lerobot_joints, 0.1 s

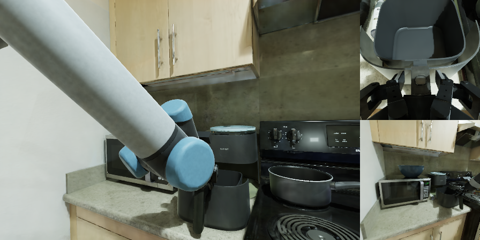R joints -215 -84 129 -168 -72 -24, 555 -134 100, 60 -5 -80, -9 -100 -1, 52. Camera 5 -292 308, 92 38 0, 38 -92 -3
{"j1.pos": -215.0, "j2.pos": -84.0, "j3.pos": 129.4, "j4.pos": -168.2, "j5.pos": -72.3, "j6.pos": -24.2, "grip.pos": 61}

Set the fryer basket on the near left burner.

{"j1.pos": -210.3, "j2.pos": -85.4, "j3.pos": 122.3, "j4.pos": -154.9, "j5.pos": -80.7, "j6.pos": -9.6, "grip.pos": 61}
